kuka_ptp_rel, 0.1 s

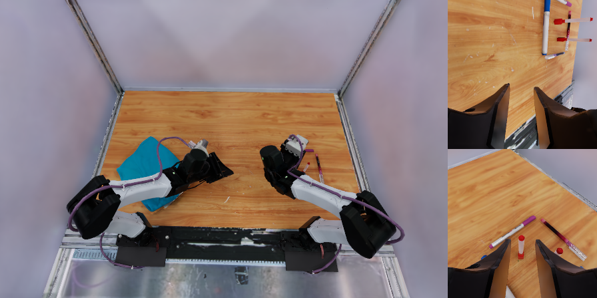R joints 39 72 31 7 76 30, 301 -269 152, 77 -63 -15, -63 -78 3, 29. L joints -48 78 34 12 3 -65, 227 -3 105, 53 -65 -54, 1 -63 78, 30. Camera -178 -12 970, 51 3 -86, 3 -100 -1

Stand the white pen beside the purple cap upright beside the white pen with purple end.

R: PTP_REL {A1 0.05, A2 0.07, A3 0.04, A4 -0.17, A5 0.03, A6 0.05}
R: GRIP(29.6)
L: GRIP(30.4)
